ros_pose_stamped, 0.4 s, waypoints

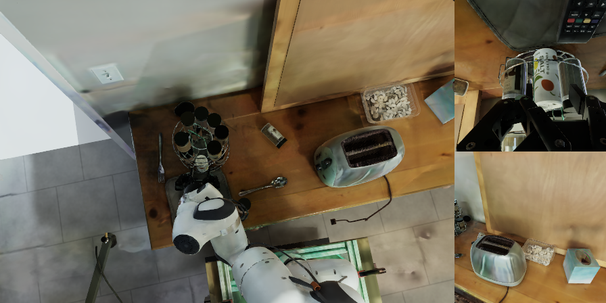R 371 268 104, 66 -13 -74, 19 98 0, 51. Camera 121 218 1448, 22 -3 -97, -13 -99 0
pose: {position: {x: 0.3712, y: 0.2676, z: 0.1042}, orientation: {x: 0.091, y: 0.928, z: -0.035, w: 0.361}}
gripper: {position: 0.0507}

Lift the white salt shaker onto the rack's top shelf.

pose: {position: {x: 0.3733, y: 0.2694, z: 0.1084}, orientation: {x: 0.090, y: 0.926, z: -0.034, w: 0.365}}
gripper: {position: 0.0513}
